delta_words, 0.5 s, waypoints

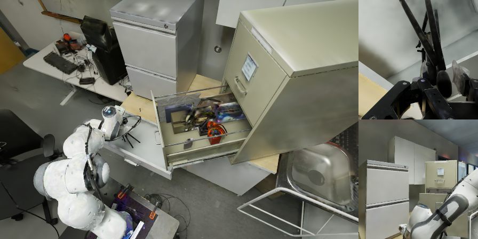R -422 1049 665, -18 92 34, -89 0 -46, 33. Camera 1116, 0 82 57, 100 0 0

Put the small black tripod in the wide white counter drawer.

R left 10 down 10 away 5 tipaway 1 ccw 1 tipleft 1 close 33
